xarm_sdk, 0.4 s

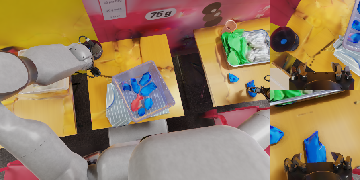R 274 -806 28, 32 -17 -93, -29 -95 8, 83. L 487 200 247, 20 0 -98, -83 -54 -17, 68. Camera 127 26 1129, 23 -3 -97, -15 -99 0
right.set_servo_cartesian([274.2, -806.2, 27.8, 175.2, -21.0, -15.4])
right.set_gripper_position(802)
left.set_servo_cartesian([487.1, 199.6, 246.6, -170.3, -6.3, -57.9])
left.set_gripper_position(658)

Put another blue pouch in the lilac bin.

right.set_servo_cartesian([276.5, -804.9, 17.0, 174.2, -21.0, -16.0])
right.set_gripper_position(811)
left.set_servo_cartesian([487.1, 199.8, 246.5, -170.3, -6.3, -58.0])
left.set_gripper_position(667)
